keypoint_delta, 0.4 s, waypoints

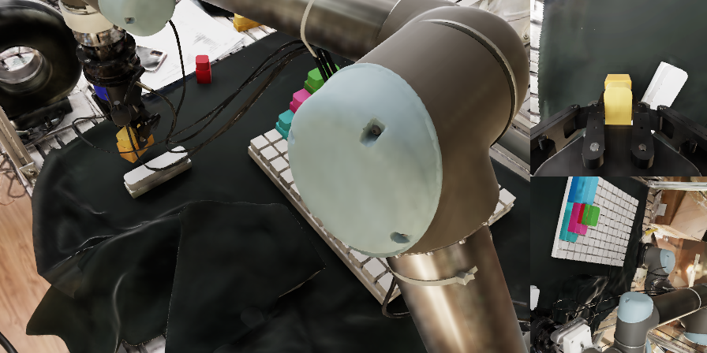R -234 655 579, 1 100 0, 86 -1 -51, 32. Camera 716, 1 80 60, 100 -2 0

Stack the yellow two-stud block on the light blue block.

R610465583528500485472500514
